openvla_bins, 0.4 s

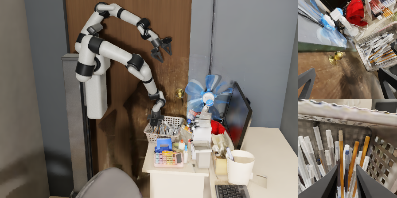R 44 193 1934, 1 94 34, -99 -4 12, 25. L 108 -259 1923, 56 80 21, -60 57 -56, 89. Camera 909, 0 -94 -34

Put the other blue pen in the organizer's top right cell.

128 129 128 128 128 128 75 128 128 128 128 128 128 253
